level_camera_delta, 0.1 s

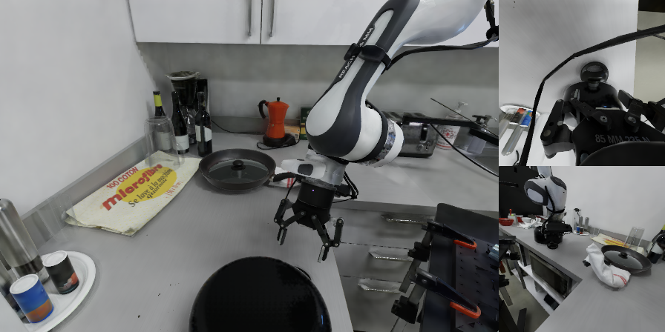R 116 412 385, -25 89 -39, 84 -1 -54, 87. Camera 497, 1 45 89, 100 -1 0

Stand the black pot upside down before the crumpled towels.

R498500500500500500501
